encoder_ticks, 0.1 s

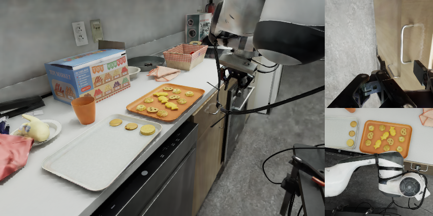R joints 22 66 -76 -116 85 121 10, 438 -455 205, 17 -16 -97, 96 -21 20, 47. Camera 373 460 577, 36 -81 -46, -92 -38 -5
2299,2803,1179,726,3011,3425,2166,47

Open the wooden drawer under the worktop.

2383,2818,1251,607,3287,3596,2008,38
